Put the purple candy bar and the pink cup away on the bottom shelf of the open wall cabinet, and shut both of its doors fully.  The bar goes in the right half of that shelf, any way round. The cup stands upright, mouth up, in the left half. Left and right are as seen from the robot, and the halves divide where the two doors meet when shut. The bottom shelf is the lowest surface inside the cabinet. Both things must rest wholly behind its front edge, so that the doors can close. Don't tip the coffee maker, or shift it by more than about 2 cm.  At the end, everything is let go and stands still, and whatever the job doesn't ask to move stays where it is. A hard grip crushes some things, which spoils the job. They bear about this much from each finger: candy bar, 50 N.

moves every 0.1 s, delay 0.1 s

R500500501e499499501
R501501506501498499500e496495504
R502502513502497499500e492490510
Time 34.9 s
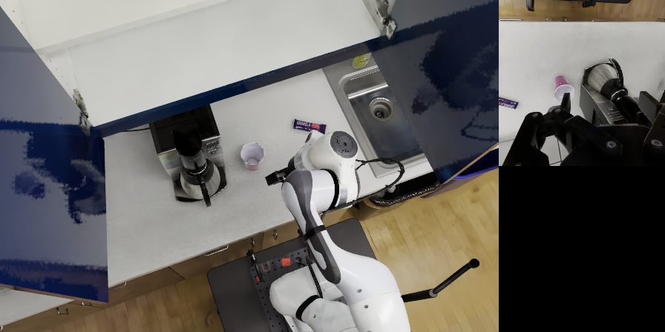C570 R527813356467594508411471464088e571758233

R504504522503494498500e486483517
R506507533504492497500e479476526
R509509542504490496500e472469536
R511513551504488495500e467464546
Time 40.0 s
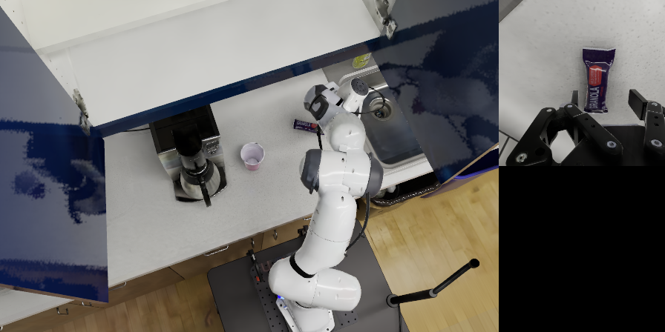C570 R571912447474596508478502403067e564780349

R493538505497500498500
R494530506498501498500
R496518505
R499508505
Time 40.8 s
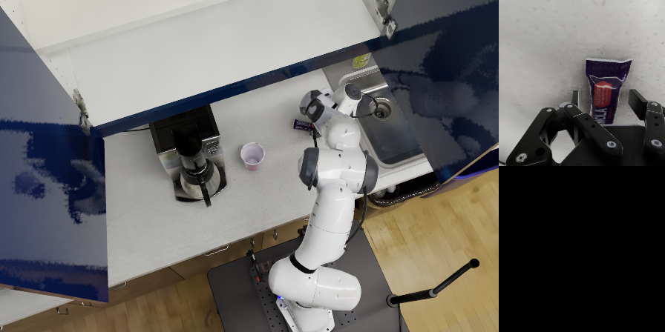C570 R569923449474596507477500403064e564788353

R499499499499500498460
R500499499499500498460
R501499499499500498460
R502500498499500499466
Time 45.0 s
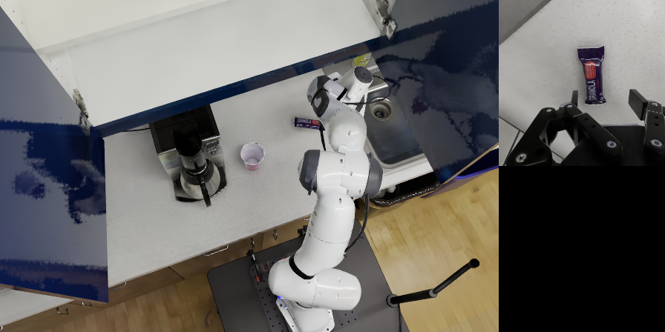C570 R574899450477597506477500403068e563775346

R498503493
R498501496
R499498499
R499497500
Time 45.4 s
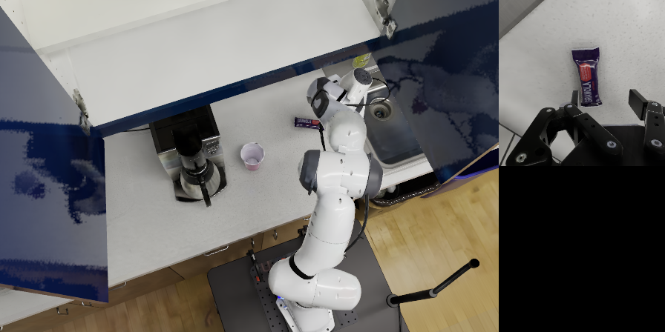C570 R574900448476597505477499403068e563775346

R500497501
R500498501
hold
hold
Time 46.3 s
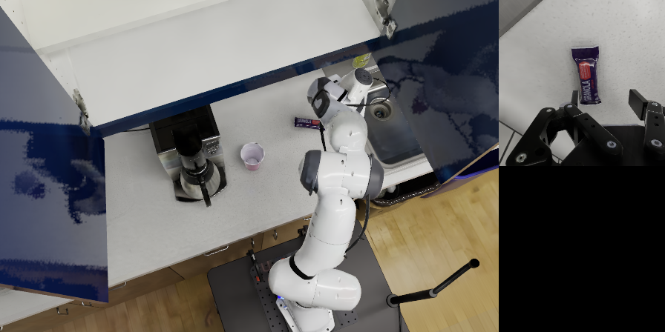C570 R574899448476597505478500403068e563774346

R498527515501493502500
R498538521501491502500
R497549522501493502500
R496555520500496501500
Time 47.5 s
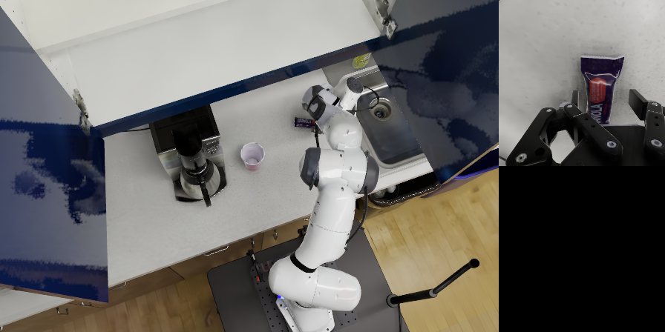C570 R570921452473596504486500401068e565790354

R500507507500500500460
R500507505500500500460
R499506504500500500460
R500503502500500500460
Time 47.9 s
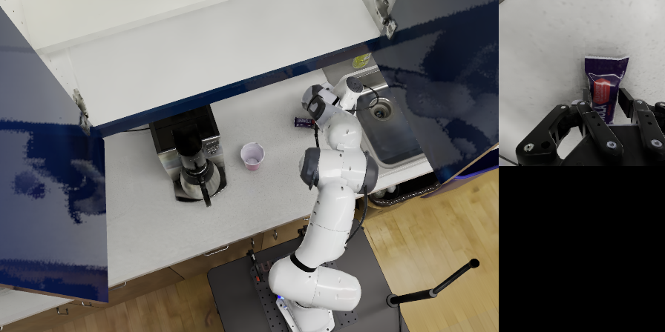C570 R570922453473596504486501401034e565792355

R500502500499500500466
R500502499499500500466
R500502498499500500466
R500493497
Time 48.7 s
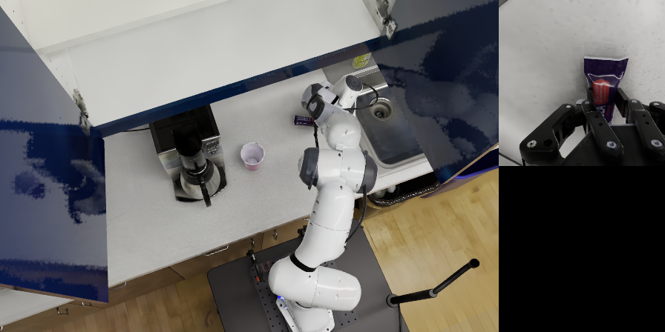C570 R570919455474596505487501401034e565791355

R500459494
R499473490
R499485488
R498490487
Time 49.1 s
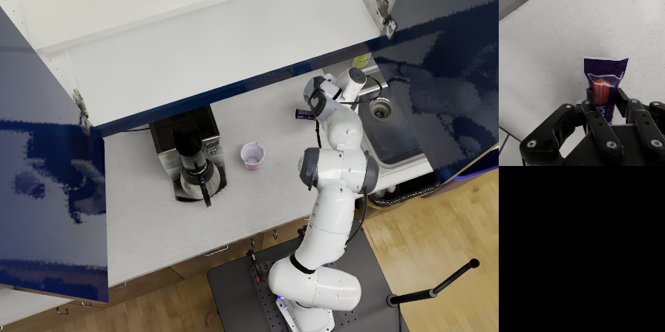C570 R570911456473596505487502401034e564787353

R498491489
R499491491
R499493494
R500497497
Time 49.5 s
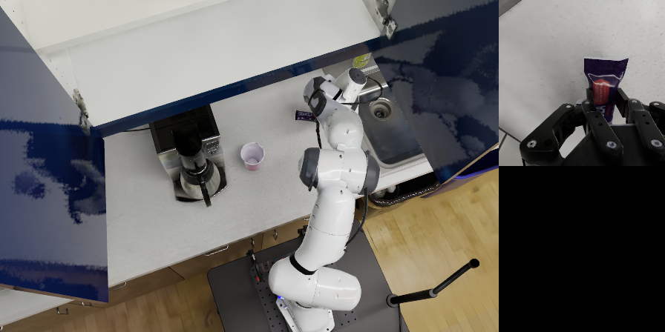C570 R570909454473596504486500401034e564784352

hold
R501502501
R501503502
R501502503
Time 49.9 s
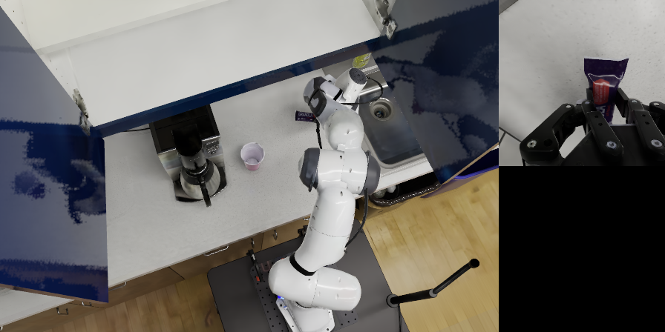C570 R570908453473596504486500401034e564783351

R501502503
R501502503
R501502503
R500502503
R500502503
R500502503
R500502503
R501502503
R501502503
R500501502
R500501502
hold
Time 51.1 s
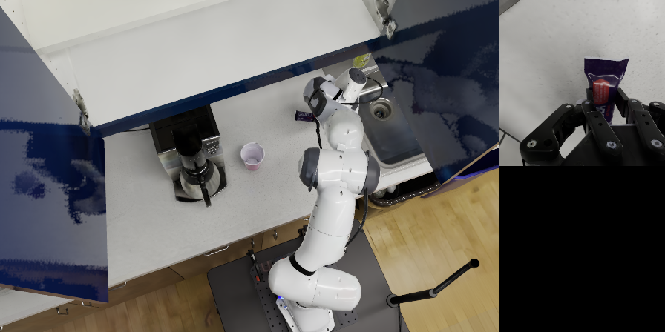C570 R570909453473596504486500401034e564784351

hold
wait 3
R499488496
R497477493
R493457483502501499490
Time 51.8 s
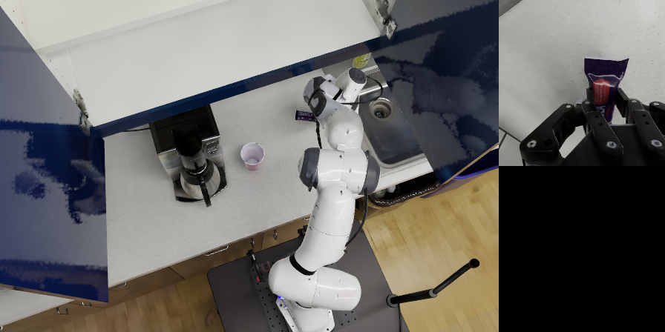C570 R570908454473596504486501401034e563782350

R489438471503501499490
R485426458504501499490
R487441460504501499490
R485441454504502499490
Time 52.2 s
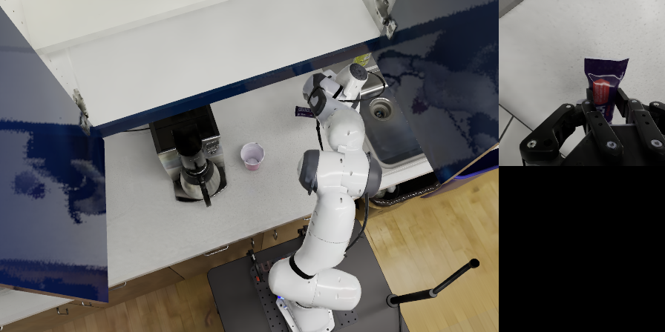C570 R568892450474596507486504401034e561772344

R484443451505503499490
R481438447507503499490
R480432445508503499490
R484448455506502500490
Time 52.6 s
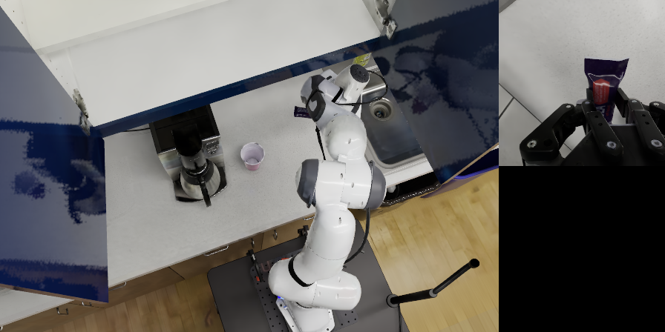C570 R564876441476596511485508401034e558758331

R484446454507502500490
R485444455507501499490
R484437454508501499490
R484429455509499499490
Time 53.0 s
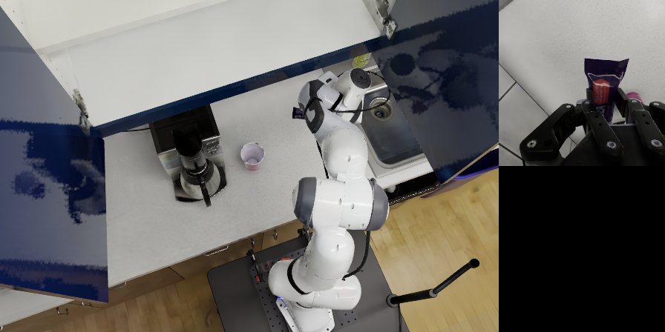C570 R562862433477596515485512402034e555748317

R485424454509498499490
R486423455509496500490
R489423457508494500490
R492423462508492500490
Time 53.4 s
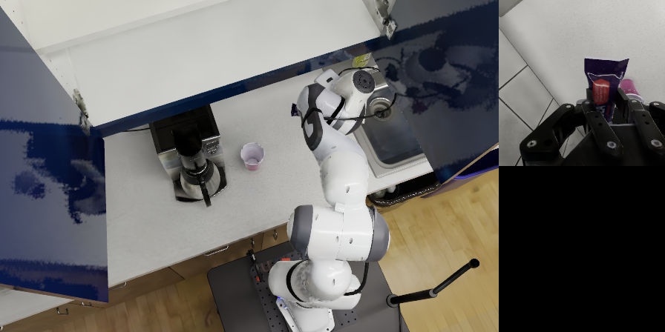C570 R559840425477594523487521403034e551741299

R496424466508490499490
R499425471509490499490
R500425475508489499490
R500424479508490499490
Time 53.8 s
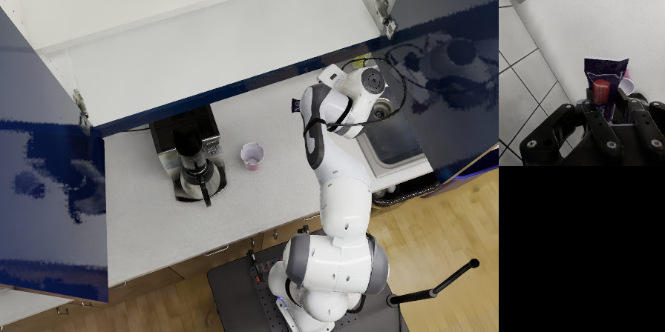C570 R557816418475592529494529404034e549739283

R500423483508491500490
R499423486507492500490
R499423488507493500490
R498423490506494500490
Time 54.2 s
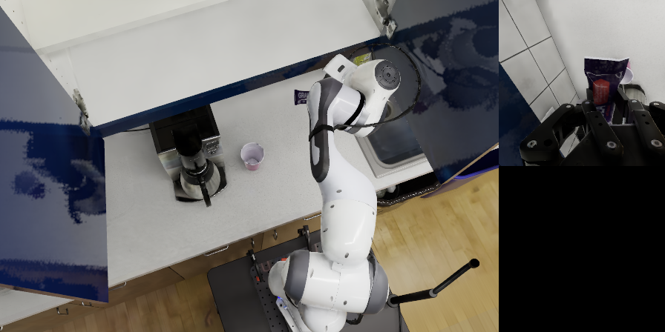C570 R556790414473590535500537407034e547739274

R497423492506495500490
R496423495506497500490
R496423498505498500490
R493424505505499501490
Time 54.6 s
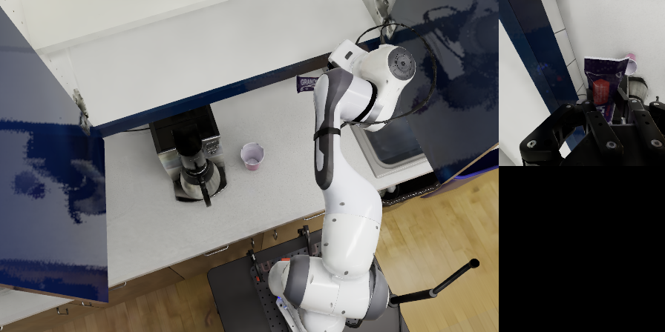C570 R556769412472587540503542409034e547739272

R491425511505499501490
R485437531504498501490
R479450548503497501490
R476475558501497501490
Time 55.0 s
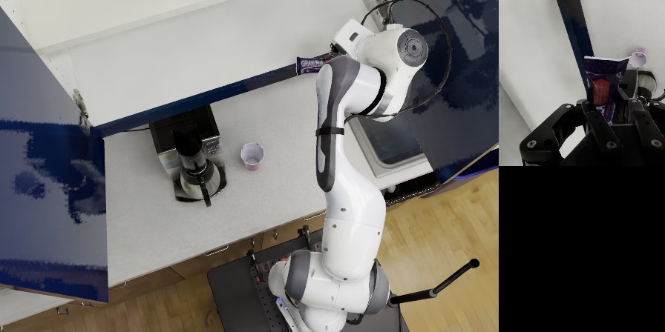C570 R552745415472584546503549413034e548739278

R477495561500496501490
R479508559499496501490
R486507544
R488510537
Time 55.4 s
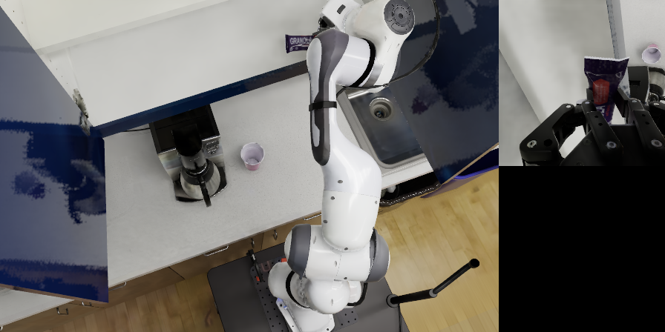C570 R545746430470585544505547412034e550740292

R490512530
R490513527
R490513525
R491512522
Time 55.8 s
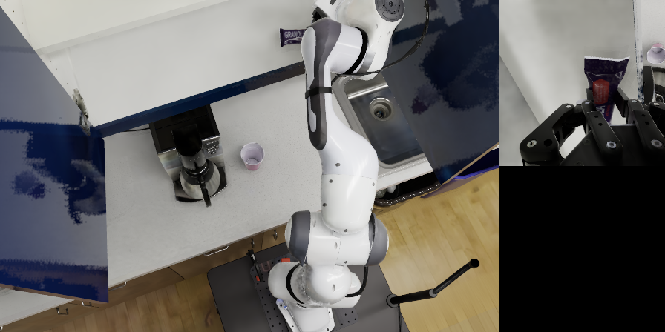C570 R543751437470585543506546412034e550741299

R493509518
R495508514
R496507510
R497508508
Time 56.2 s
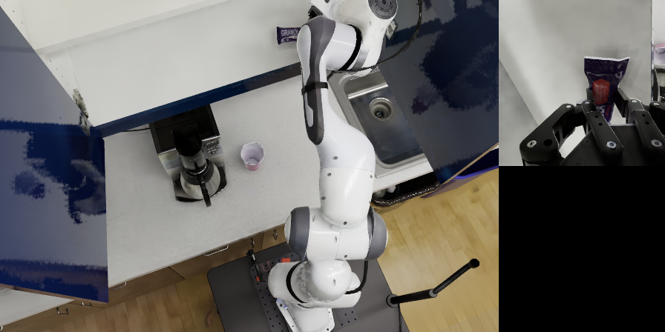C570 R542754440470585543506546412034e550742301

R496509506
R496510506
R496511505
R497508504
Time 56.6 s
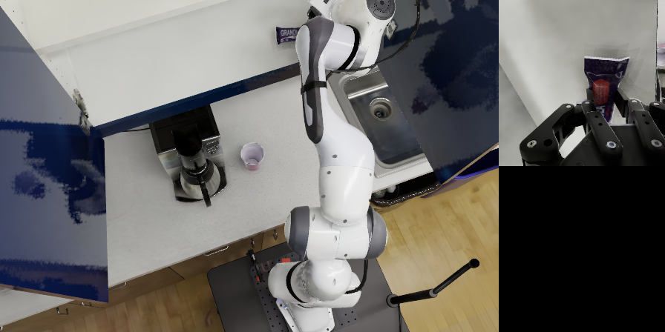C570 R541756442470585543505546412034e550742301

R497506503
R497503502
R497501501503499500490
R497501501503498500490
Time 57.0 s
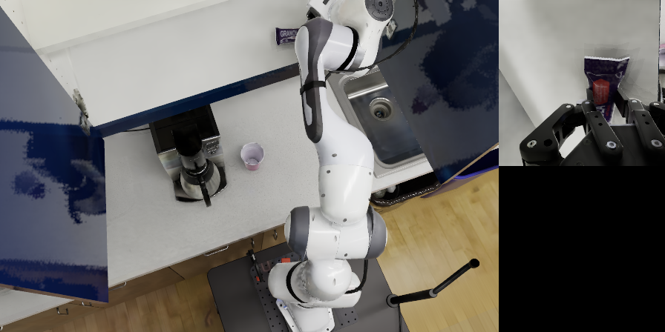C570 R541757442470585543505546411034e550742301

R497501501503498500490
R497501500
R498500498
R499499497
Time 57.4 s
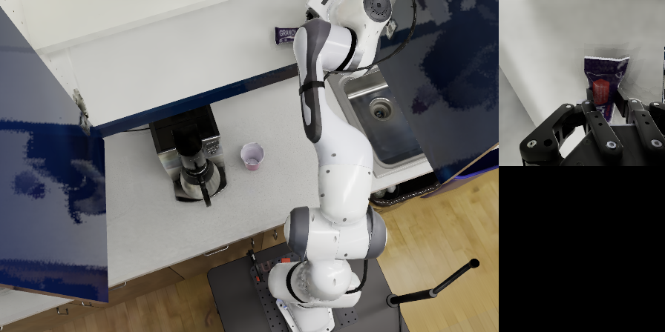C570 R541758443470585544506548412034e550742301

R500499497
R500499498
hold
hold
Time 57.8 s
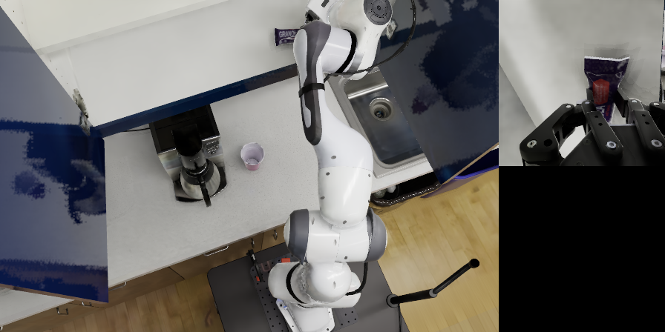C570 R541758442469584545507549413034e550741299

hold
hold
hold
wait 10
R500500502500501500526
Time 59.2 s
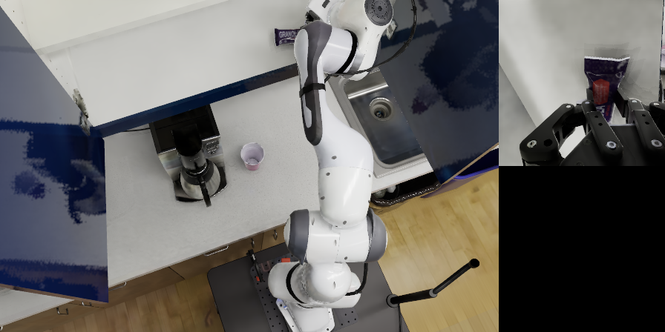C570 R541758442469584544507549413034e550741299

R500499502500501500526
R500499501500500500526
R500499501499500500518
R500499500499500500508
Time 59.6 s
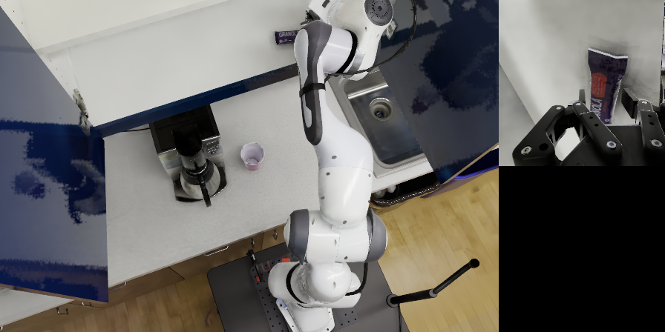C570 R541758442469584545507549413060e550741300

hold
hold
hold
R499501498
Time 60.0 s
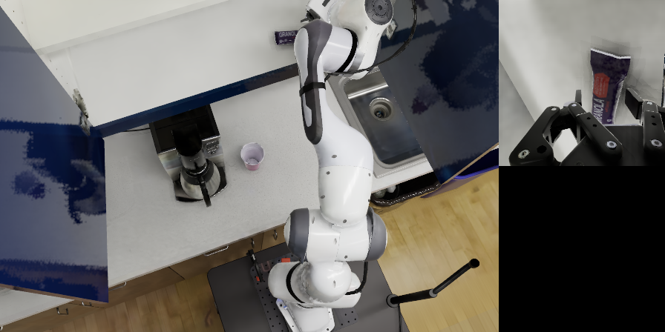C570 R541757443469584545507549413060e550741300

R499501497
R500501497
R500501498
R504491493
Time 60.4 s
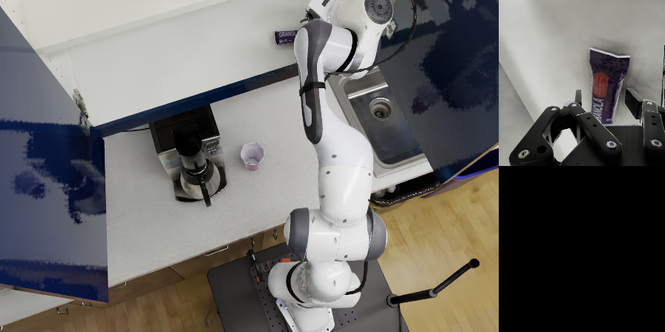C570 R541758442469584544507548413060e550741300

R507482488
R515468474
R521458462501502500500
R524464453
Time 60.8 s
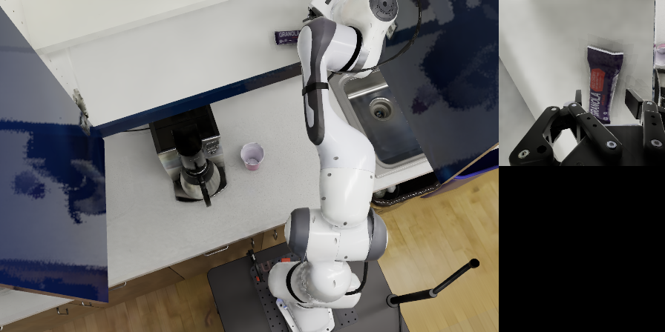C570 R543751438469585544507548412060e550741298

R524474448501503500500
R521486448
R515509453500502501484
R510528457500502501484
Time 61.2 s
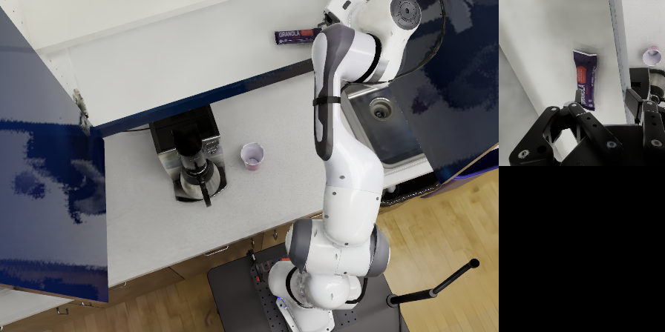C570 R550743427471585545504548412058e550740291

R506541460500502502488
R503548466502502501500
R502552471504503501500
R500554473504503501500
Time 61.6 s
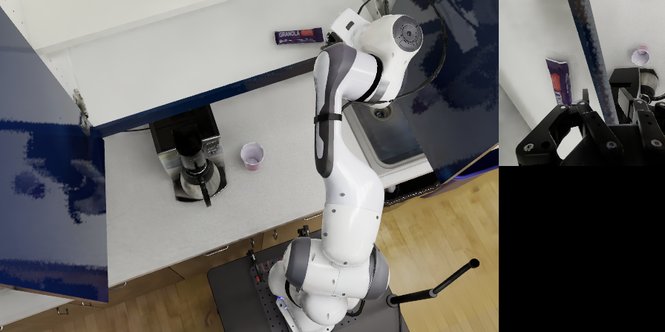C570 R552753417472586543500545411044e548739279

R500541478504502501500
R498541480504502500500
R497542482505502500500
R496545483505502500500
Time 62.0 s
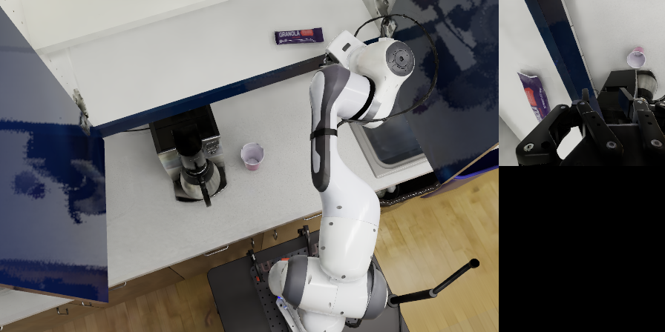C570 R552765413473586544497545411044e546740270

R496538485505501500500
R497534486505501500500
R498529488505501499500
R498526489505501499500
